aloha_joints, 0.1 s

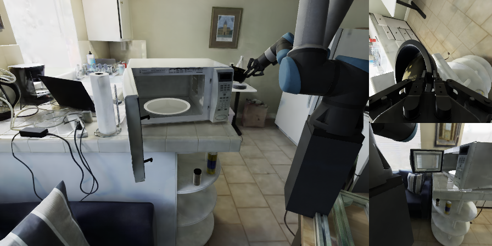R joints -262 -65 126 -175 -53 39, 358 -499 824, 65 -24 -72, -67 28 -69, 12. Camera 251 767 1028, 35 -84 -42, -92 -39 3
[-4.571, -1.133, 2.191, -3.058, -0.919, 0.674, 0.14]

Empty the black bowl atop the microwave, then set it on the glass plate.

[-4.537, -1.302, 2.175, -3.015, -0.834, 0.874, 0.00]
